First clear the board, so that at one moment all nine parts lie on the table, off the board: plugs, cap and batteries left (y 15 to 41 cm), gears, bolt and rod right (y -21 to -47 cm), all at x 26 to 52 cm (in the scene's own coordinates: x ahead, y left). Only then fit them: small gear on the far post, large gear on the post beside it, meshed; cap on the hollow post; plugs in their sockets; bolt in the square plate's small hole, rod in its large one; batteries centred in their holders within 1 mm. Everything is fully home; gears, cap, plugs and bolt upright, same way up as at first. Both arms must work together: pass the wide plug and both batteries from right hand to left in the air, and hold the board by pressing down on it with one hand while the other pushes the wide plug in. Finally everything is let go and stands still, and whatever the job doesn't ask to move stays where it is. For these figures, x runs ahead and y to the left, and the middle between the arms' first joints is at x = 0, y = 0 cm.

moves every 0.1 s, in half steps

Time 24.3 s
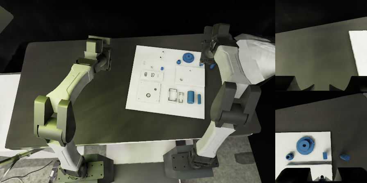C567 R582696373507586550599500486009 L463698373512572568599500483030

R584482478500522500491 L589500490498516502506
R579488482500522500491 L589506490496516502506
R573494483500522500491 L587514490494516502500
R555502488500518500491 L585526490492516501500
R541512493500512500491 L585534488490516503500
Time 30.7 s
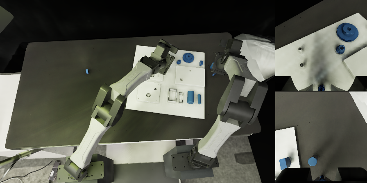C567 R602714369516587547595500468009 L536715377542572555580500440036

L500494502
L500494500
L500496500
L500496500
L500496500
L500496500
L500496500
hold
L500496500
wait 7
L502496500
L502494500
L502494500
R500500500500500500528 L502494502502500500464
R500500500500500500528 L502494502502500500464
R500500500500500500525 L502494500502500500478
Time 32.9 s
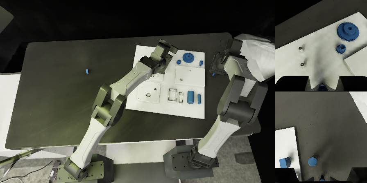C567 R602714369516587547595500468036 L535715377541572555580500440011

L502494500500500500490
L500496502500500500490
L500494502500500500490
L502496502
L502494500
R500478500 L500476500
R500458500 L500458500
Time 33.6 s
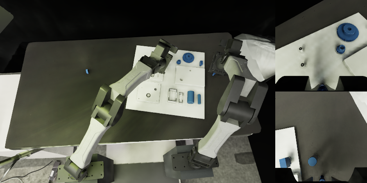C567 R602714369516587546595500468037 L535714377541573555580500440011

R490418501 L486424499500498500490
R481380507 L474398496
R457384511508492499500 L444416492498490502490
R431404509512484499500 L418440494498484500490
R412436504512478499500 L400470493498480502490
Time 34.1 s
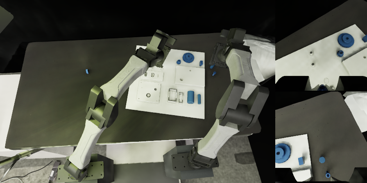C567 R596698372515585551596500472037 L528698376540571557582500443011

R434466497506482500500 L426502497496484502490
R436484495506484500500 L432516501498484500490
R432488501510482499500 L432518503500484500490
R419484508514480497500 L420512494498482500490
R435474515516482497500 L446494502502486496490
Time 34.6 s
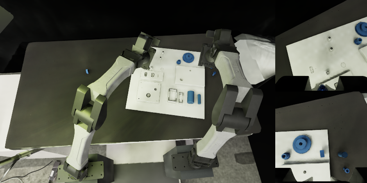C567 R582698371508584553599501485037 L512701374532575557587500450011

R434472525520482497500 L441482512506484494490
R434474525522482498500 L431484511508482495490
R424482523522480498500 L417494504504480496490
R441482518518484497500 L438500504504482498490
R455480519516488499500 L437502508504482498490
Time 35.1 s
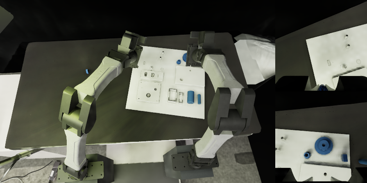C567 R568699374501581559600501498037 L498698376527574562592500460011

R471478520516492499500 L431504505504482498490
R475480518516492499500 L420506498502480498490
R481482513512494499500 L442502500502486498490
R473486510512492499500 L433500505504484496490
R471484512512490499500 L430502503504482496490
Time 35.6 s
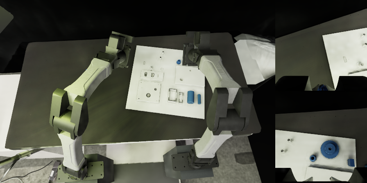C567 R564699376499578562600501500037 L486698376522573564595500468011

R467488512512488499500 L416508498502480498490
R475486510512492499500 L440508498500486498490
R481490513510494499500 L438508502502486498490
R487494511508496499500 L432510499502484498490
R487498513508496499500 L420514494502482498490
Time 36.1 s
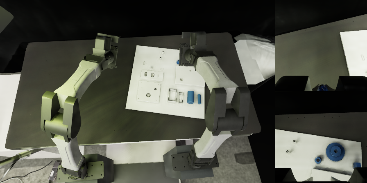C567 R560699377497576565600500504037 L470699375514573566598500478011

R489498511506496498500 L444510496502488498490
R489506509506496498500 L436508499502486498490
R489512509 L434510501502486498490
R489518509 L424512497502484498490
R489524511 L430526495502486498490
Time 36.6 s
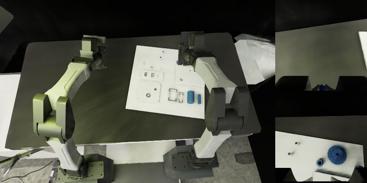C567 R559699379496574567600500505037 L455700375507573568599500490011

R491530513 L434536497502486498490
R493534512 L458548499502492498490
R493532510 L478554500
R495524508 L494544502
R495520508 L504548502
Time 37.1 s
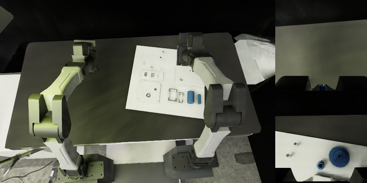C567 R558703380496574567600500506037 L447705374503572569600500496011

R496518506 L504552504
R496520506 L504560500
R496520504 L502562498
R496520504 L502564494494502500490
R496520502 L502560494494502500490
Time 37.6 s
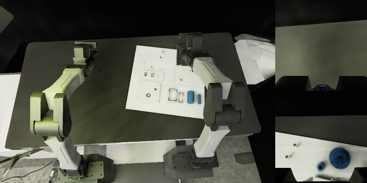C567 R558704381496574567600500506037 L447708375503570571600500496011

R496518502 L502558494494502500490
R496518502 L502560494494502500490
R496518502 L503562492492502499490
R496518502 L503560490492502499490
R496516500 L503554490492502499490
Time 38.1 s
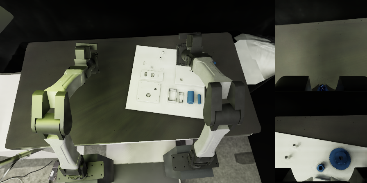C567 R558705382496574567600500506037 L447711376504570571600500495011

R496516500 L501548490492500499490
R496514500 L501544490492500499490
R496514500 L501544490492500499490
R496514500 L501540488492500499490
R498508500 L501528490
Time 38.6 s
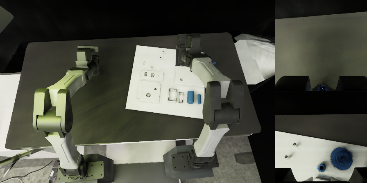C567 R557707382495574567600500506037 L447716374504573569600500495011

R502504500 L502508498
hold
hold
hold
hold
L500498502502500500524
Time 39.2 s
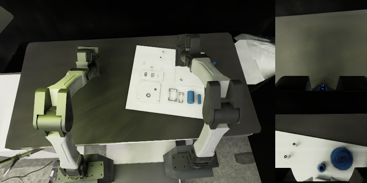C567 R558707382496574567600500506037 L447717374504573569600500495011

L500498502502500500524
L500498502500500500522
hold
hold
hold
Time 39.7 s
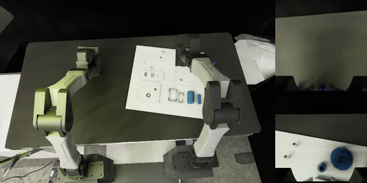C567 R558707382496574567600500507037 L447717374504572569600500495033

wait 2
L500480498
L500458496
R500502502 L497428492498500500500
R500506506 L497400490500498500500
R499508508 L495388490
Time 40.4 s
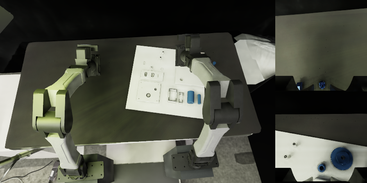C567 R558707382496574567600500507037 L447714373504576565600500495033

R497512514 L488394471490490497505
R497516518 L479414450476482496505
R498516522 L471438426462476495507
R498512526 L465456403454472495500
R498502530 L458462391450470496506
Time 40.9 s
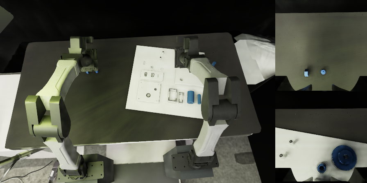C567 R558712382496576564600500507037 L445701368502583556600497502042

R498496532506500500500 L459460393452470497500
R498490532508500501500 L472460416464476499500
R498490530508500501500 L477462428470480500500
R498492526506500500500 L480468436474482500500
R498492524 L482470443478484498500
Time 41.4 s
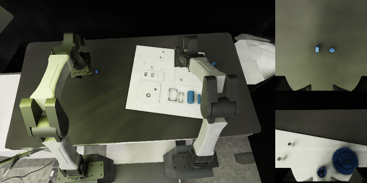C567 R557713384496576565600500507037 L441696354498594535599497516045

R498492524 L481474453482486501500
R498492522 L483478461484488501500
R498492522 L486478469488490501506
R498492522 L486480477490490501506
R498492522 L486484477490490501500
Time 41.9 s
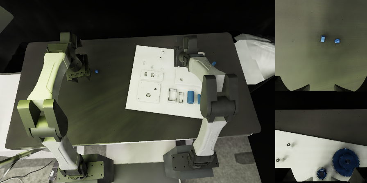C567 R557714385496576565600500507037 L439693347497597524597498522051

R498492522 L486486477490490501500
R498490522 L487488481492492501500
R498490522 L489492487494494502500
R498488522 L490492493498494502500
R499488520 L492494497
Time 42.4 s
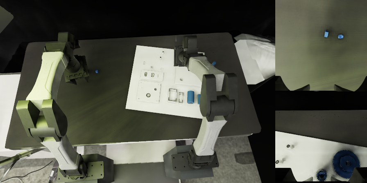C567 R557714385496576565600500507037 L438692345497598520597498525051

R499490516 L492494499
R499494508 L492494501
L492494501
L494494502
L496494502
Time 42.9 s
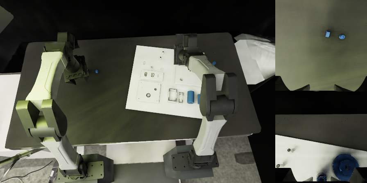C567 R557713388496574567600500507037 L437692344496598519596499526051

L498494502
L498494502
L500496502
hold
hold
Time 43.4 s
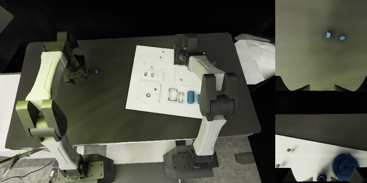C567 R557713387496574567600500507037 L437692345495598520596499527051

hold
R500500500500500500462
R500500500500500500462
R500500500500500500476
R500500500500500500488
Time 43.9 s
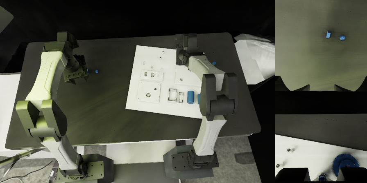C567 R557713388496574567600500507012 L437692345495598520596499527051

R500500500500500500488
R500500500500500500488
R500480500
R500460498
R509424493
R517394485
R539400465500510500490
R560412448502516500490
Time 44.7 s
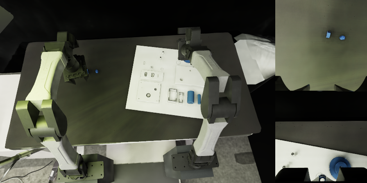C567 R559702388497574568600499505012 L437692345495598520596499527051

R571440437500520502490
R577474427494524502490
R576498421490524501490
R572504423490524501490
R571500425494524502490
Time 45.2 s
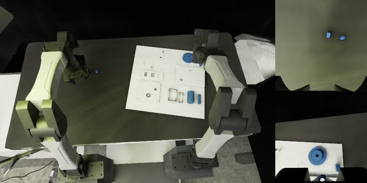C567 R575697378506574567600499491012 L437692345495598520596499527051

R573492429498524502490
R571488433500524502490
R571490435502524502490
R569494437502524502490
R567498439502522500490
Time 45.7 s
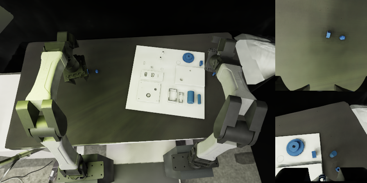C567 R590697367516576563597499476012 L437692345495598520596499527051

R566506443504524500490
R566512445504524500490
R545506461504518500490
R530512474506512500490
R517516485508506499490
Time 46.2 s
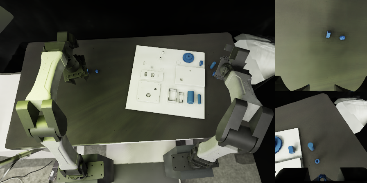C567 R602702359524576560594499465012 L437692345495598520596499527051

R509530487508502499490
R505536490
R504522496506500500490
R504522500
R502528500
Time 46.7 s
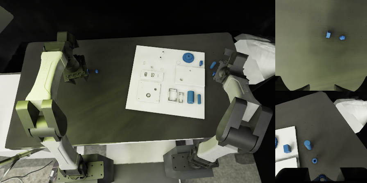C567 R603706358525574562593499463012 L437692345495598520596499527051

R498538496
R495538490
R495532490
R496526494
R496526494
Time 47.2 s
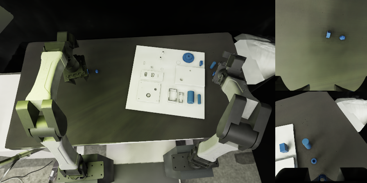C567 R603710358525574562593499463012 L437692345495598520596499527051

R497530492
R495532490
R495526490
R495518490
R495512490
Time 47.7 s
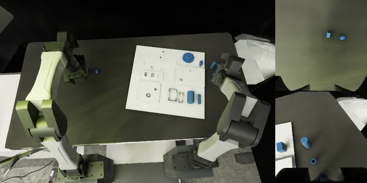C567 R603713359525574562593499463012 L437692345495598520596499527051

R495512490
R495512490
R495512488
R495512488
R496506494
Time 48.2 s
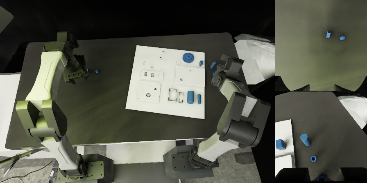C567 R603715357525575562593499464012 L437692345495598520596499527051

hold
hold
hold
R498500498500500500528
R498500498500500500528
R498500498500500500526
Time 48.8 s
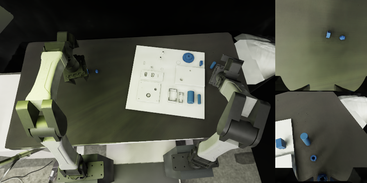C567 R602715357524575562593500464035 L437692345495598520596499527051

R500496500500500500505
R502494502
R502494502
R502494502
R502494502
R502472502
R504452504
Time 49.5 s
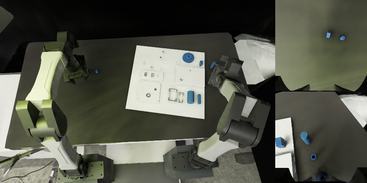C567 R602716357524575561593500464041 L437692345495598520596499527051

R493412512
R486378523504496498500
R463396538502490498508
R439434544498484500508
R421480543492480503506
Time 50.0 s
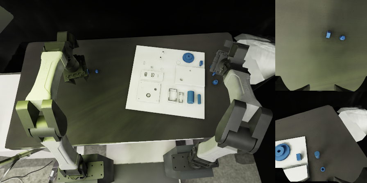C567 R598695365521571567595500470050 L437692345495598520596499527051

R417512536486480503504
R427524543486482503500
R429524547488482503500
R430520553490482501500
R430518557492482501500
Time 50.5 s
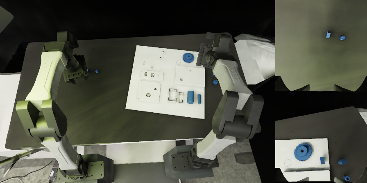C567 R583697375510575566599500485053 L437692345495598520596499527051

R434520555494484502500
R451520537494488502500
R462526529494492500500
R470528528494494500500
R472530532494494500500
